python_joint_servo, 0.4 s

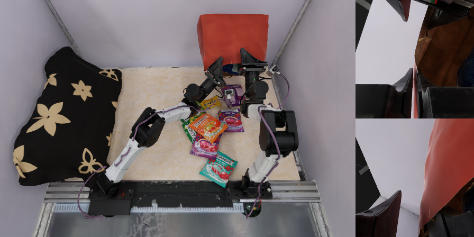R joints -1 102 53 77 -1 88, 502 -281 347, 89 -1 46, 46 -4 -89, 38. L joints -47 149 117 63 5 93, 489 -192 314, 51 -69 52, 39 -35 -85, 4. Camera -163 -24 957, 50 3 -87, 0 -100 -3
right.servo_j([-0.024, 1.784, 0.930, 1.340, -0.017, 1.537])
right.gripper.move(0.038)
left.servo_j([-0.822, 2.593, 2.050, 1.093, 0.092, 1.623])
left.gripper.move(0.004)

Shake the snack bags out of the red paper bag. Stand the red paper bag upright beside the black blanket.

right.servo_j([-0.027, 1.779, 0.932, 1.309, -0.024, 1.581])
right.gripper.move(0.040)
left.servo_j([-0.821, 2.593, 2.052, 1.118, 0.085, 1.623])
left.gripper.move(0.000)
